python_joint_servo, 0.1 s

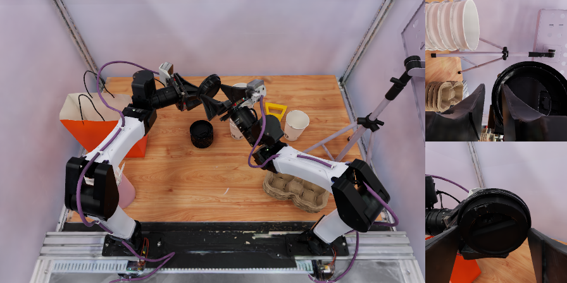R joints 43 89 56 57 4 12, 361 28 358, 71 58 40, 68 -70 -22, 77. L joints -13 92 71 10 49 -78, 391 59 313, 46 -88 -12, -1 -14 99, 19. Camera -166 22 945, 52 2 -85, 0 -100 -2
right.servo_j([0.759, 1.561, 0.969, 0.998, 0.075, 0.218])
right.gripper.move(0.077)
left.servo_j([-0.229, 1.599, 1.242, 0.183, 0.849, -1.359])
left.gripper.move(0.019)

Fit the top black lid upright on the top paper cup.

right.servo_j([0.759, 1.561, 0.969, 0.997, 0.074, 0.215])
right.gripper.move(0.075)
left.servo_j([-0.208, 1.616, 1.264, 0.173, 0.870, -1.352])
left.gripper.move(0.020)
